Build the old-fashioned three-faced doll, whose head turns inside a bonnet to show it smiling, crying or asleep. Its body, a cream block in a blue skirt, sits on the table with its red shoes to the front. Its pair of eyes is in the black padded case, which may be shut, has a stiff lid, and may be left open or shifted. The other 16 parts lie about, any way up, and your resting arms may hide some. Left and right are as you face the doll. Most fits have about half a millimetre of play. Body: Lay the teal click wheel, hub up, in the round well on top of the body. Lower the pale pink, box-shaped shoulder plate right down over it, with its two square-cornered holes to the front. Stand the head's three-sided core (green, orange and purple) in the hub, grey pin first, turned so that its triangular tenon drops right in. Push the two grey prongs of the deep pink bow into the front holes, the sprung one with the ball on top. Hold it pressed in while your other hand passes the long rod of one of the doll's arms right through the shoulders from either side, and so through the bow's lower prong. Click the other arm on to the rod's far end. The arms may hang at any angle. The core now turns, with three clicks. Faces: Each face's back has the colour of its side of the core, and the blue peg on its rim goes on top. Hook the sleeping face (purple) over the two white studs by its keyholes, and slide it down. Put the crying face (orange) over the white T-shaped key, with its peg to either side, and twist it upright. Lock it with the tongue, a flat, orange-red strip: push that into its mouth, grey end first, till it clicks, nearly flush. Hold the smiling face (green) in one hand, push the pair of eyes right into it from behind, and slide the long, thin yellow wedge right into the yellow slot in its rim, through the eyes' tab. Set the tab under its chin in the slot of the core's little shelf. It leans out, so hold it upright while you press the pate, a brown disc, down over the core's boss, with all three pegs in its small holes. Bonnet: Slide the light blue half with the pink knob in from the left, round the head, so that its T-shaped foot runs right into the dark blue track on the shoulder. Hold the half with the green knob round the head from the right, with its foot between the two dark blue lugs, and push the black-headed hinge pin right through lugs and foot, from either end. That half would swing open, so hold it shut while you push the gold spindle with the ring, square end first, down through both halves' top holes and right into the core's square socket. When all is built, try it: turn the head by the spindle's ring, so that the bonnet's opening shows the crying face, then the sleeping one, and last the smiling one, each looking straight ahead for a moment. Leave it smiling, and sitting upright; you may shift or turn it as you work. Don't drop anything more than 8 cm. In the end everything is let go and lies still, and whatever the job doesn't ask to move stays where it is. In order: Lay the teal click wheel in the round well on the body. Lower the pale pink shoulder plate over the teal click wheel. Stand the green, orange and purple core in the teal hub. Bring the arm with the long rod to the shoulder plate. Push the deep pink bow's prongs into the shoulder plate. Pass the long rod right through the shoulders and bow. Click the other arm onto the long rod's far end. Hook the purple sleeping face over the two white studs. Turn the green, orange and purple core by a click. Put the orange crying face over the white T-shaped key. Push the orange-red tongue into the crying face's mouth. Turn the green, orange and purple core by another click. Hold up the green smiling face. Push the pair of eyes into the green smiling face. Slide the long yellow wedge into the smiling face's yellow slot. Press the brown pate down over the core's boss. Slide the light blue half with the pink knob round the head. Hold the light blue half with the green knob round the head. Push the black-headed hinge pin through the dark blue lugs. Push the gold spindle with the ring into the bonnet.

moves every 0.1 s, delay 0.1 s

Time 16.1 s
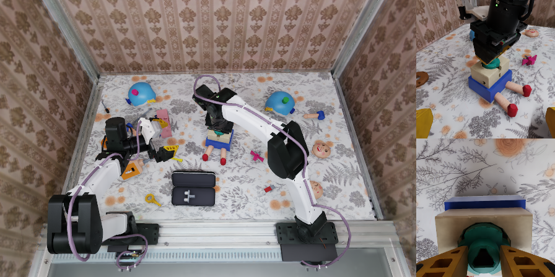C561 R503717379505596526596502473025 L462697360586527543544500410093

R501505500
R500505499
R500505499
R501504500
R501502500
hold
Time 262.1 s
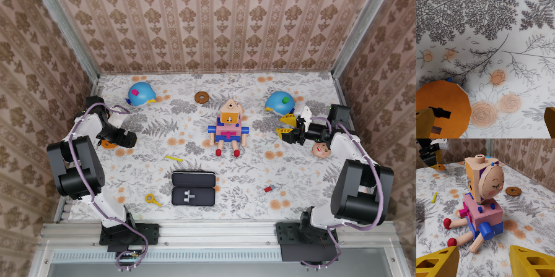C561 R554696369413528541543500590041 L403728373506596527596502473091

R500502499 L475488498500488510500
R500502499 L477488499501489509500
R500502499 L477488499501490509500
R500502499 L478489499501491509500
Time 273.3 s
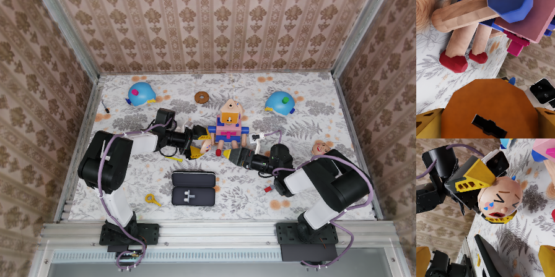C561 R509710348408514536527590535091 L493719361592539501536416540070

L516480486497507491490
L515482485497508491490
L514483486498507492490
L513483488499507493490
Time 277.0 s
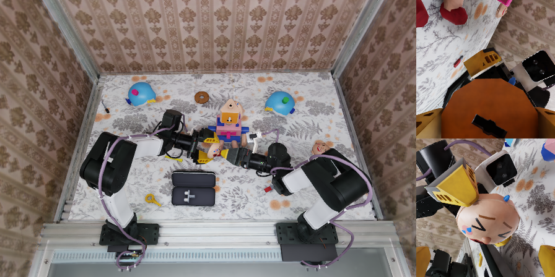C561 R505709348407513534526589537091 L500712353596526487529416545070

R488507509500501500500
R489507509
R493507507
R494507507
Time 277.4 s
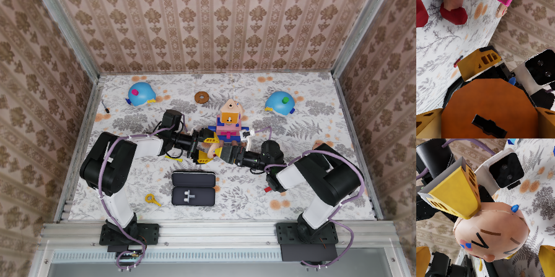C561 R501710350406513532525589538091 L500712353596526487529416545070

R494507507
R493507507
R493506506
R493506506
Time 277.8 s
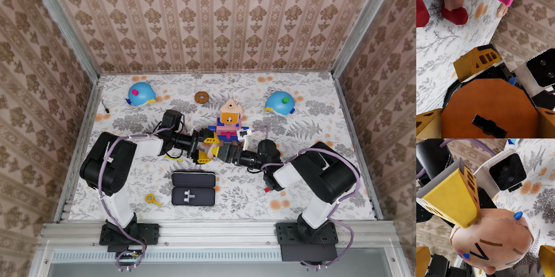C561 R498710351406513532525589538091 L500713353596527487530416545070

R493507507
R495507506
R498508505
R500507504
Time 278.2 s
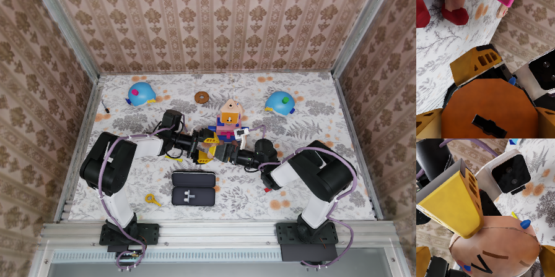C561 R496710352406513533525589539091 L500713353596527487530416545070

R500507504
R500507504
R500507504
R500506503
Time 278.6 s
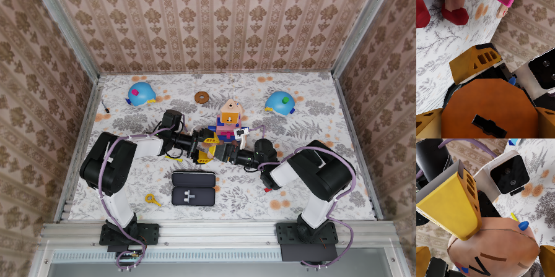C561 R496711352407513533526589539091 L500713353596527487530416545070

R501502502
hold
hold
hold
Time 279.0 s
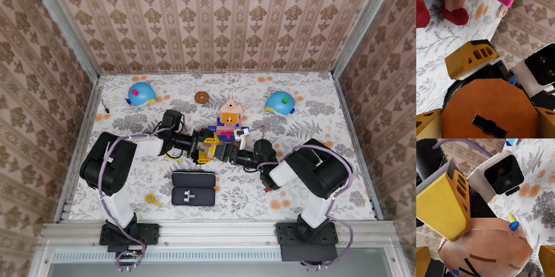C561 R496711353407513534526589538091 L500713353596527487530416545070

hold
R500502500
hold
R500502500499500500460
R500501500499500500460
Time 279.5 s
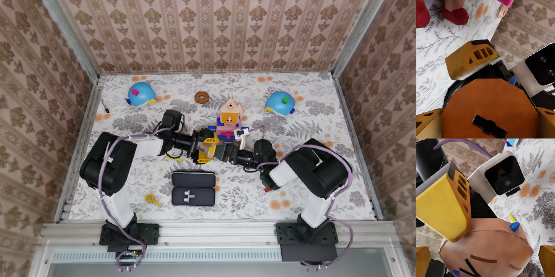C561 R496711353407513534526589538091 L500713353596527487530416545070

R500500500500500500460
R500499499500499500460
R500499499500499500460
R500499499500499500460
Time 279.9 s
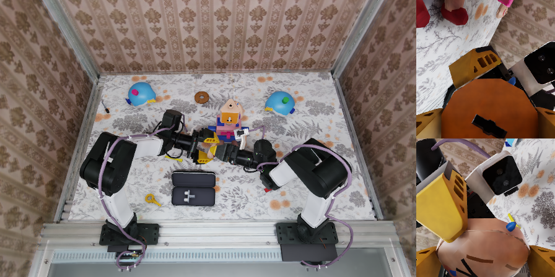C561 R496712353407513534526589537070 L500713353596527487530416545070

hold
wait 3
L500501500500500500514
L500501500500500500513
L500501500500500500512
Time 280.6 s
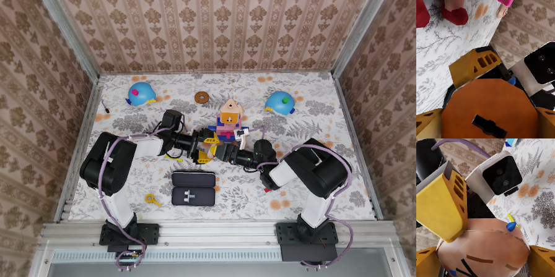C561 R496712353407513534526589537070 L500713353596527487530416545076

hold
hold
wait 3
L492499502
L485497504
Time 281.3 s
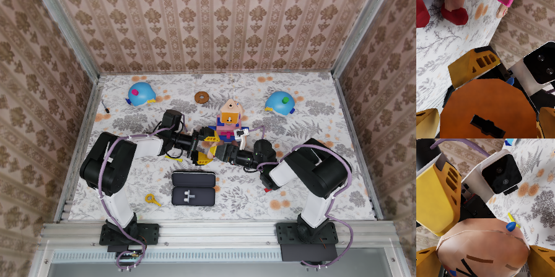C561 R496712353407513534526589537070 L500713353596527487530416545082

L474494505
L466490505
R503496505500508500490 L464486502502501499500
R507494510500515499490 L466484497505502498500
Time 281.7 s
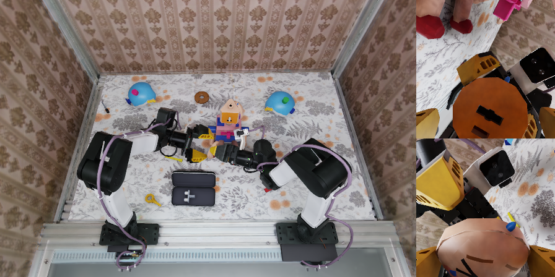C561 R496712353407514534526589537070 L495713355595529490530415544082

R511492515500522499490 L475486494511504498500
R514493516499526498490 L483488494516504498500
R518499517497529497490 L489489496520504498500
R521504518496530497490 L490488499523504498500
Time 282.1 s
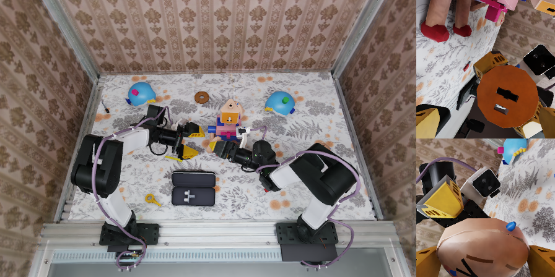C561 R496707356413511548531588535070 L487710357595530493531410531082

R523505520496531497490 L488490501524502499500
R525506520496532497490 L488494502525501500500
R525504519496532497490 L488497502525501501500
R525500519498532498490 L488499503526501502500
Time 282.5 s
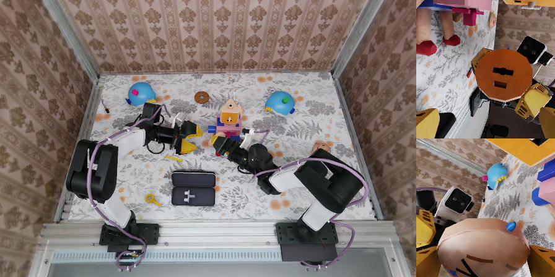C561 R499706360425514565539588527070 L485706358595530496530405510082

R525498521499532498490 L488499505527500502500
R524495522500533499490 L488499505528500502500
R524492522501533500490 L488498505528500503500
R524493520502532500490 L488497507529500503500
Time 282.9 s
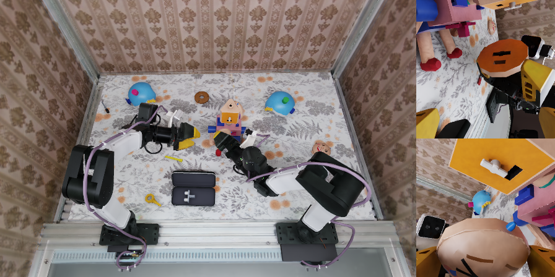C561 R503706365445516582547587515070 L483704359595531502531406485082

R525497521501531500490 L488497507529500503500
R524501522501529499490 L488498507529499503500
R521508524499523497490 L488498507528499504500
R519513525498518496490 L488497507529499504500
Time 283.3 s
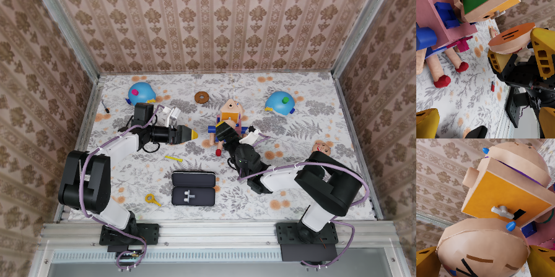C561 R507699372469510595546588506070 L480702361594532511534416458082

R515515518497512496490 L488496508529499505500
R513515511497509497490 L488497508529499505500
R511516506497507497490 L488497508529499506500
R509516504497505497490 L487498508529499506500
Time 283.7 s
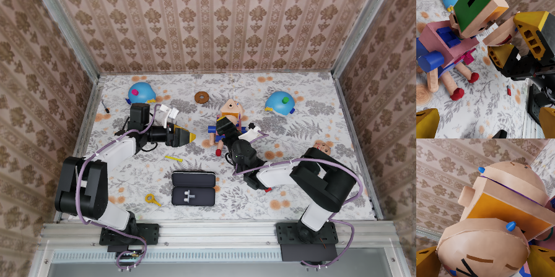C561 R509698376476510597547588503070 L478700363593532518536432437082

R508515504497505497490 L487497508529498506500
R508515504497505497490 L487497509529498506500
R507513503497504497490 L488496509529498507500
R505508502498503498490 L488495510529498507500
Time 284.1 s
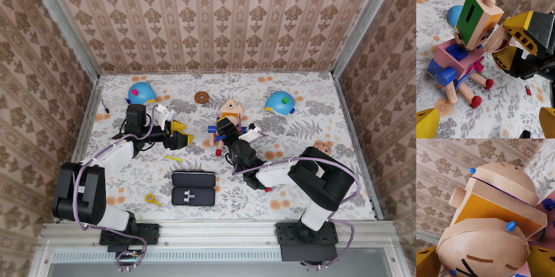C561 R510701376479512597548587500070 L476699365591531526539453421082

R503504501 L487495509528498507500
R502502500 L487496508528497507500
L489498507522497506500
L489497507521497506500
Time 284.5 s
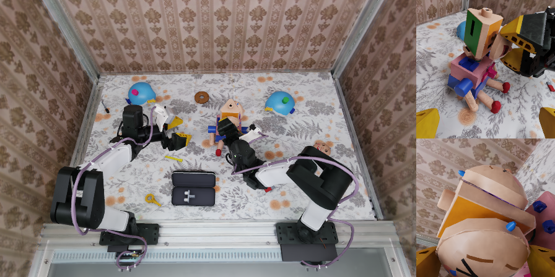C561 R511702377481513597550587498070 L474697367590530533541474412082

L489496508522497507500
L489497506519496506500
L491499504513497504500
L492501503508497502500
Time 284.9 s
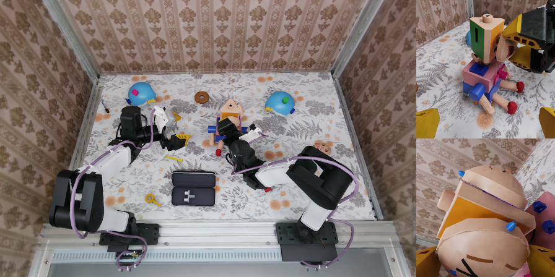C561 R511702377481513597550587498070 L473696368588528539542495409082

L493502503504497501500
L493503502502497500500
L493503502501497500500
L495503501501497500500
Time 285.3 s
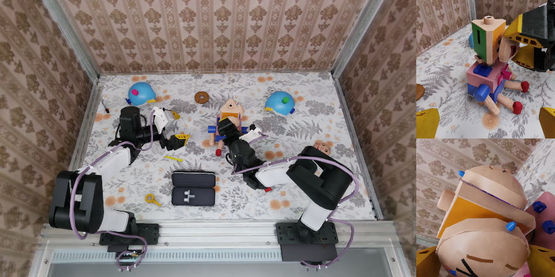C561 R511702377481513597550587498070 L472696369587527541542499409082

L497500501
hold
hold
hold
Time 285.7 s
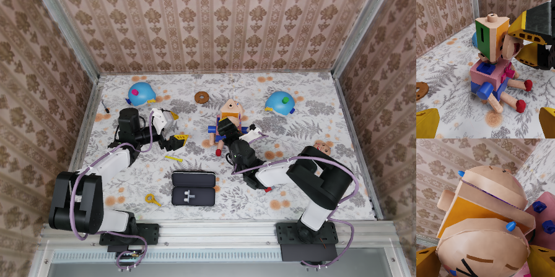C561 R511702377481513597550587498070 L471696369586527543544501410082

hold
hold
R500499502499502501490
R500498504499504501490
R500497504499504501490
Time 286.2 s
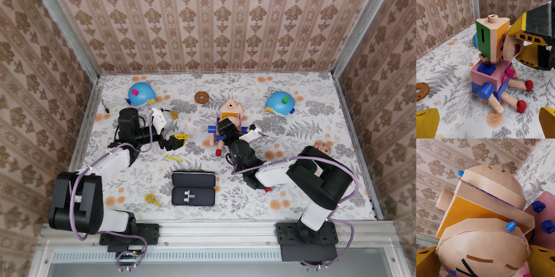C561 R511702377481513597550587498070 L471696369586527543544501410082

R500495504500503502490
R499496503
R499496502
R499495502
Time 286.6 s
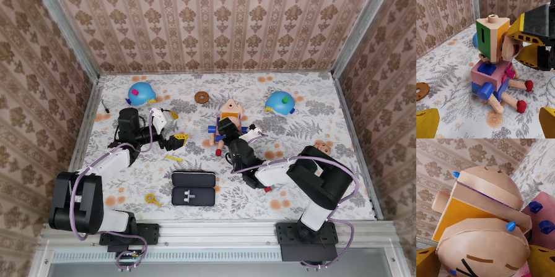C561 R512703377483515597549587495070 L471696369586527543544501410082

R499495502
R499495502
R499497501
hold
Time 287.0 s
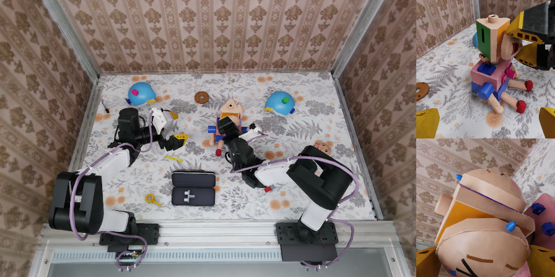C561 R511702378484514598549587495070 L471696369586527543544501410082

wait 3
R499500500
R498499501
hold
hold
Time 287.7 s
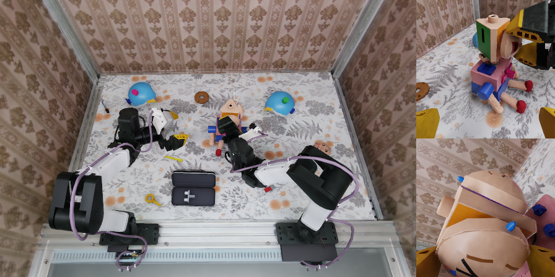C561 R512702378485514598548587495070 L471696369586527543544501410082

R500502501
R500503501
R500502503
R500502505
R500501506
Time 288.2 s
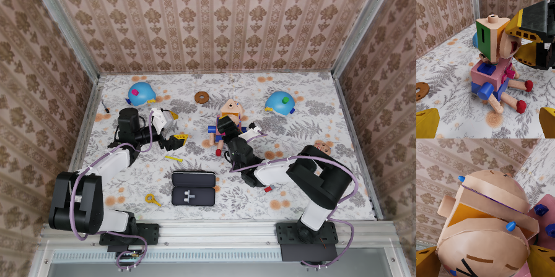C561 R511701378485514598548588495070 L471696369586527543544501410082

R501501506
R501501506
R500500506
R500500505
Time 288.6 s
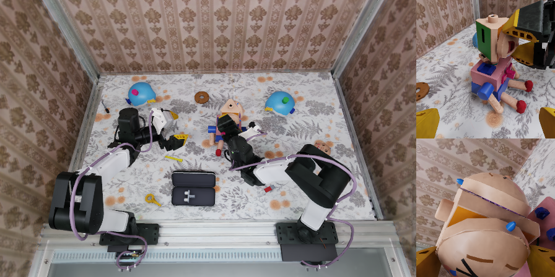C561 R511702380486514598548588495070 L471696369586527543544501410082

R500500503
R500500502
R500500502
R500500502
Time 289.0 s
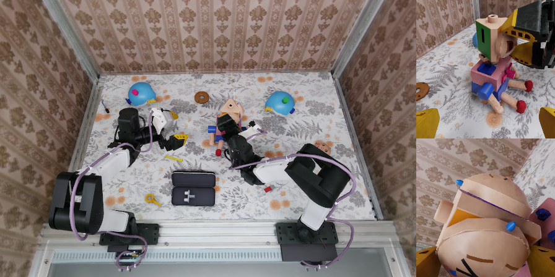C561 R511702380485514598548588495070 L471696369586527543544501410082

hold
hold
hold
hold
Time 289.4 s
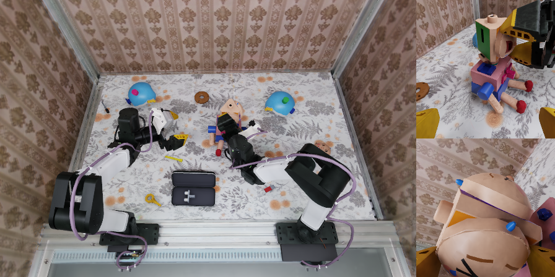C561 R511702380484514598548588495070 L471696369586527543544501410082

R500500501500500499509
R500500501
hold
hold
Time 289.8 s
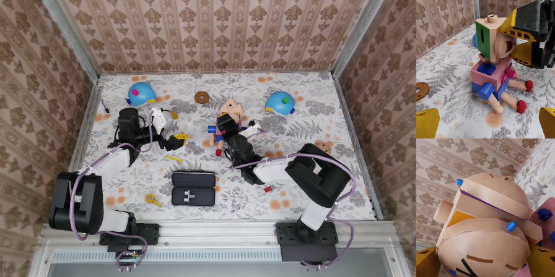C561 R511702380484514598548588495070 L471696369586527543544501410082

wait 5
R501500501
R501500502
R501500502499501494500
R500500501498500489500
R500500501498500484500
R500500499498500481500
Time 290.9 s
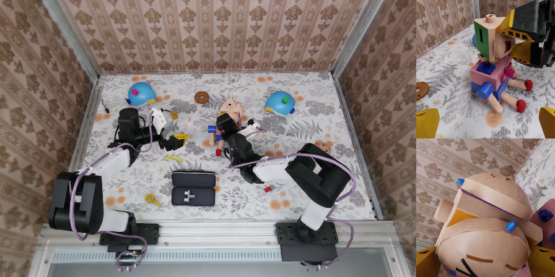C561 R511702381485515598552585495070 L471696369586527543544500410082

R500501498498499479500
R500501497497499478500
R500501495497499477500
R499502495496499477500
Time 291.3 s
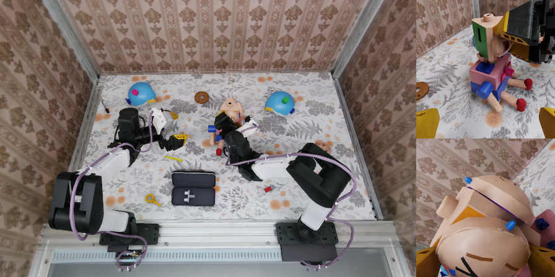C561 R511701382489518598565576494070 L471696369586527543544500410082

R499502494497498482500
R499502493498498488500
R499502493498498492500
R499501493498498495500
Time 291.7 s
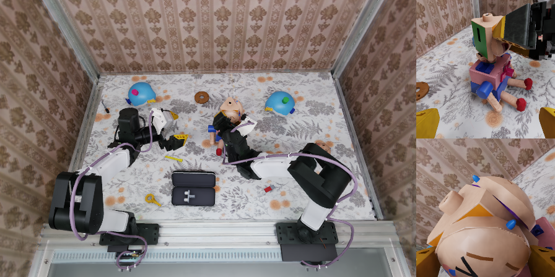C561 R511701383491520598575566493070 L471696369586527543544500410082

R499501493498498496500
R499501493498499496500
R499501493498499497500
R499501494498499498500
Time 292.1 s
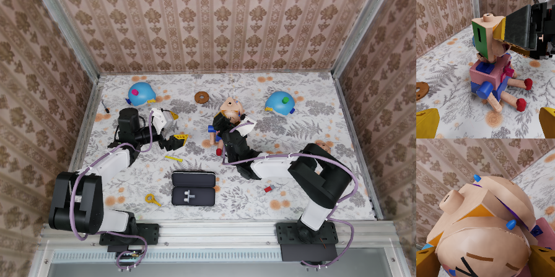C561 R511702382491521597577564493070 L471696369586527543544500410082

R500500496
R500500497
hold
hold
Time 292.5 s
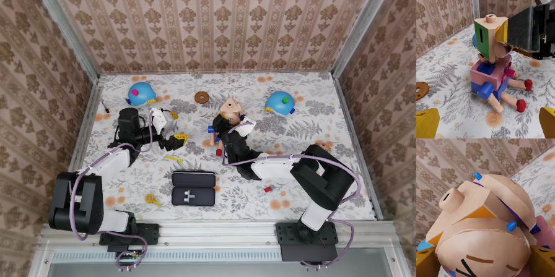C561 R511702381491523597578562493070 L471696369586527543544500410082

hold
hold
R501499500501500495500
R501500501501500489500
R501500502500501484500
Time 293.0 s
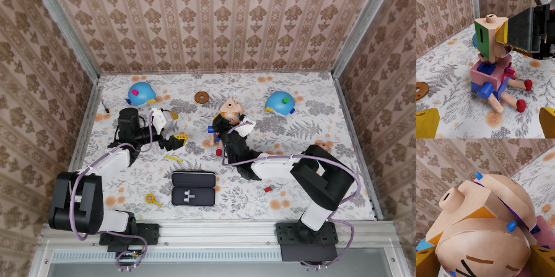C561 R511702381491523597579560493070 L471696369586527543544500410082

R502500502500501481500
R502500503499502479500
R502500503499502478500
R502500503499502477500
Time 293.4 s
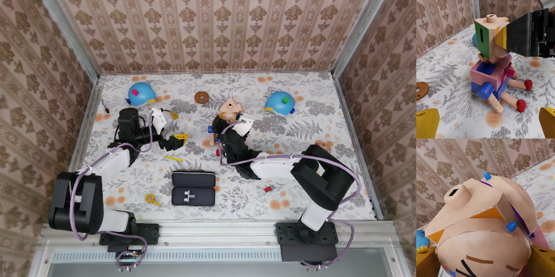C561 R511702381494525597588547494070 L471696369586527543544500410082

R502500502499502477500
R502500502499502477500
R502500502499502477500
R501500503500502477500
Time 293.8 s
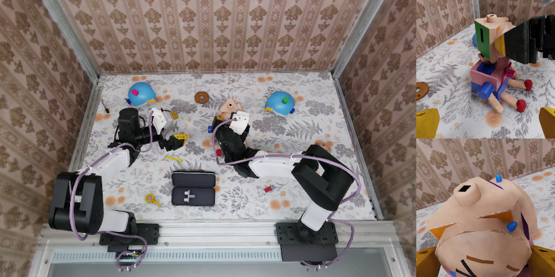C561 R511702381498527596595530494070 L471696369586527543544500410082

R501500503500503477500
R501500503500503478500
R501500503500503478500
R501500503500503478500
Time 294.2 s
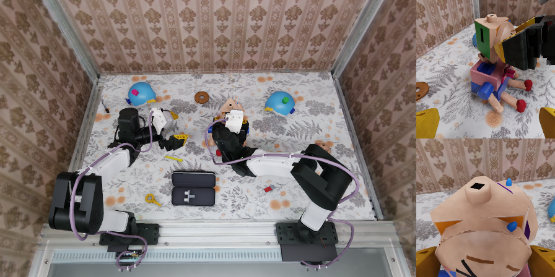C561 R512702381503529596600506495070 L471696369586527543544500410082

R501500503500503478500
R501500502500503478500
R501500502500503478500
R500500502501503478500
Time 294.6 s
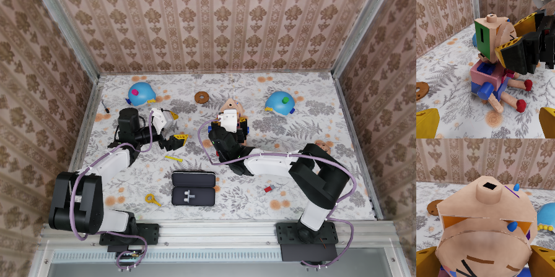C561 R512702381508529595599486496070 L471696369586527543544500410082

R500500502501503477500
R500500502500503477500
R500500502500503478500
R500500502500503478500
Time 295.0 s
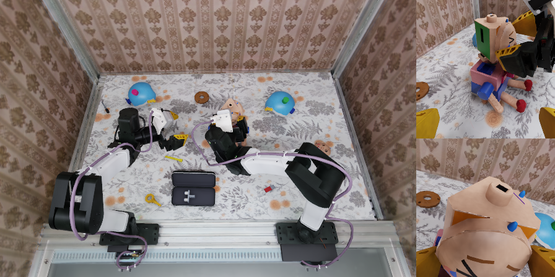C561 R512702381513527595595468496070 L471696369586527543544500410082

R500500502500503478500
R500500502501503484500
R500500502501503490500
R500500502502503494500
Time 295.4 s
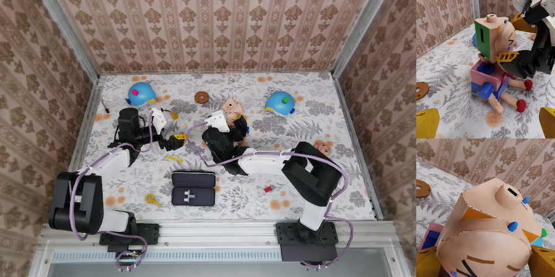C561 R512702381518525595586449498070 L471696369586527543544500410082

R499500502502503497500
R499500502502503498500
R499500502502504499500
R499500502502503500500
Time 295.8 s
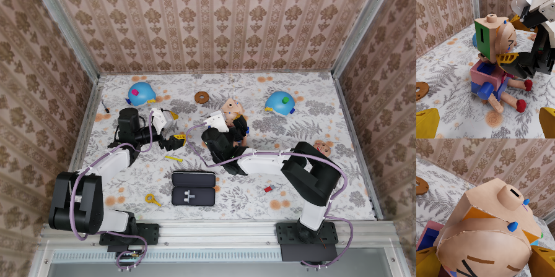C561 R512702381519525595584445497070 L471696369586527543544500410082

hold
hold
hold
hold
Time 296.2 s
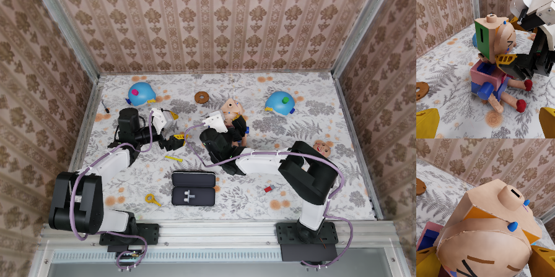C561 R512702381521523595583445495070 L471696369586527543544500410082

R501500501500500506500
R501500501500500511500
R500500500500500510500
R500500500500499508500
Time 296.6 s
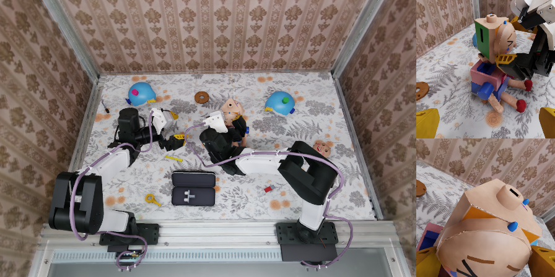C561 R512702381521523595585447494070 L471696369586527543544500410082

R500500500499499506500
R500500500499498505500
R500500500499498504500
R500500500499498504500
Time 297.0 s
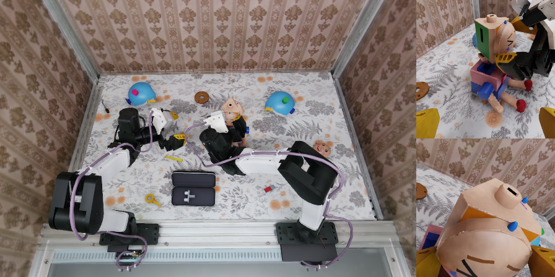C561 R512702381521523595586450493070 L471696369586527543544500410082

R500500500499499502490
R499500499499499499490
R500500499498499498514
R500500499498499498511
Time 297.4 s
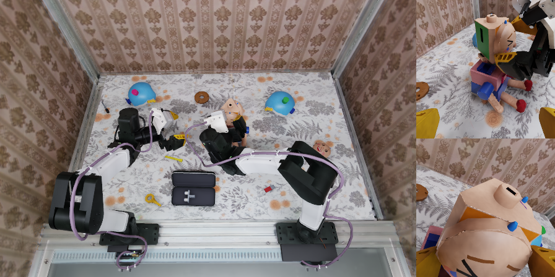C561 R512702381521523595587452493071 L471696369586527543544500410082

R500500499499499498508
hold
R500498499
R501498499
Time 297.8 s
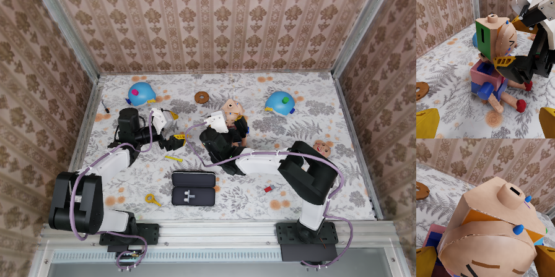C561 R512703381520524595587452494081 L471696369586527543544500410082

R501498499
R500498499
R498497492
R496495485
R495492475
R494490466
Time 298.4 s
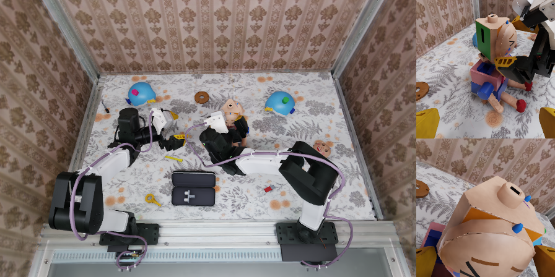C561 R511703380520525595587450495081 L471696369586527543544500410082

R499491464496500499500
R506494467492499497500
R518497480486497496500
R523499490482495495500
